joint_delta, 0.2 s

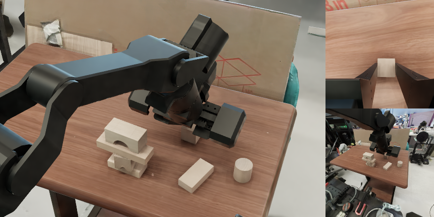R joints -12 148 127 -39 -8 -7, 604 -104 35, 51 3 -86, -3 -100 -6, 27. Camera 24 -326 615, 68 32 -66, 43 -90 0

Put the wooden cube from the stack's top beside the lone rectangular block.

R500503506494502499522
